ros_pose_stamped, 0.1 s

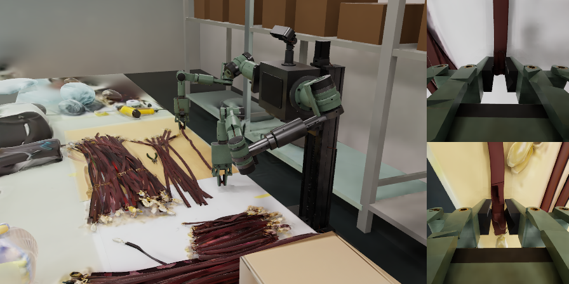R 261 -783 38, 1 2 -100, 97 -23 1, 18. L 313 81 38, 0 0 -100, -99 16 0, 14. Camera 931 1680 864, -32 -88 -34, -94 34 0
right_pose: {position: {x: 0.2610, y: -0.7832, z: 0.0383}, orientation: {x: -0.783, y: -0.622, z: -0.011, w: 0.002}}
right_gripper: {position: 0.0182}
left_pose: {position: {x: 0.3130, y: 0.0811, z: 0.0383}, orientation: {x: 0.647, y: -0.762, z: 0.001, w: 0.000}}
left_gripper: {position: 0.0140}

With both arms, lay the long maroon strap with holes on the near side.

right_pose: {position: {x: 0.2605, y: -0.7844, z: 0.0353}, orientation: {x: -0.784, y: -0.621, z: -0.009, w: 0.004}}
right_gripper: {position: 0.0000}
left_pose: {position: {x: 0.3124, y: 0.0800, z: 0.0354}, orientation: {x: 0.647, y: -0.763, z: 0.003, w: 0.003}}
left_gripper: {position: 0.0000}
